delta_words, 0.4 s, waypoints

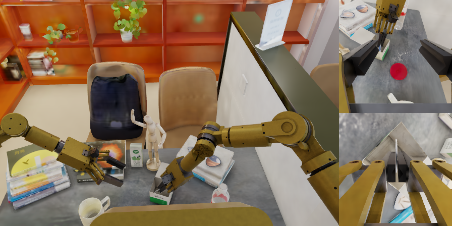R -19 944 621, -36 91 22, -43 -37 82, 3. L -159 771 559, 82 57 -5, 5 -16 -99, 71. Camera 1014, 1 65 76, 100 -1 0

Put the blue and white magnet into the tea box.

R right 0 open 12 L right 0 tipaway 0 close 1
